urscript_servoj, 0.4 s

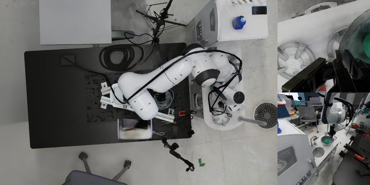R joints 34 64 -32 -106 65 150 -32, 566 -35 132, 0 -2 -100, 19 98 -2, 11. Camera -58 22 2029, 5 0 -100, 100 -3 5
servoj([0.5887, 1.1249, -0.5624, -1.8517, 1.1348, 2.6185, -0.5618])
rq_move(222)

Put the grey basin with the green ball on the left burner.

servoj([0.4650, 1.2147, -0.5678, -1.6857, 1.0941, 2.5533, -0.5989])
rq_move(255)
